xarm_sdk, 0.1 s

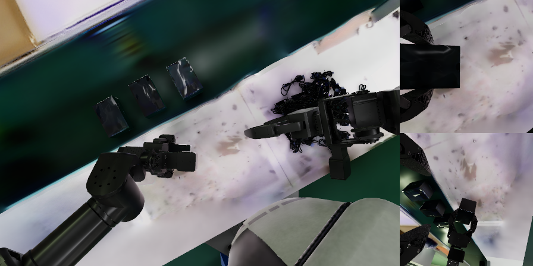R 256 -82 214, 28 66 -70, 11 70 70, 92. L 297 149 55, -13 -22 -97, -85 53 0, 72. Camera 292 55 890, 3 -2 -100, -48 -88 0
right.set_servo_cartesian([256.4, -81.8, 213.9, 134.9, 7.2, 164.3])
right.set_gripper_position(850)
left.set_servo_cartesian([297.3, 148.8, 55.3, -179.8, -14.6, -122.0])
left.set_gripper_position(660)

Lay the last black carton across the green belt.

right.set_servo_cartesian([256.5, -81.7, 214.1, 134.9, 7.2, 164.2])
left.set_servo_cartesian([301.9, 152.6, 58.9, -179.3, -14.7, -120.6])
left.set_gripper_position(595)
